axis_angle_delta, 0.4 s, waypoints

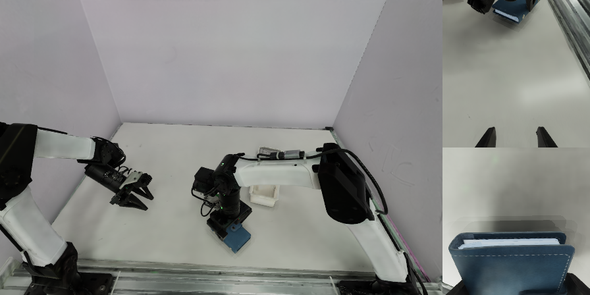R 169 -12 35, -7 -6 -100, 71 -71 -1, 78. L 225 253 85, -16 -75 -64, -98 21 0, 36. Camera -183 19 664, 76 0 -65, 2 -100 2

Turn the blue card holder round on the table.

right position: 0.3 1.0 0.6; rotation: -0.01 -0.02 1.00 24.1; gripper: 7.2
left position: 0.0 0.0 0.0; rotation: 0.24 0.62 -0.75 0.2; gripper: 3.6
